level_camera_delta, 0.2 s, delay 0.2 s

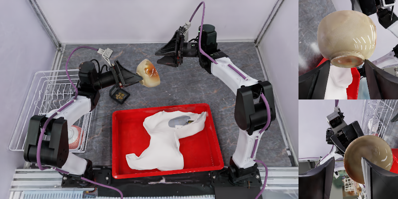R 19 668 564, -98 10 16, 11 99 4, 50. L -72 719 496, 90 7 43, 27 -87 -41, 59. Camera 957, -3 87 48, 100 3 0

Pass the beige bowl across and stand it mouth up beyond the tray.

R500500500500500500499 L500504500499500501460
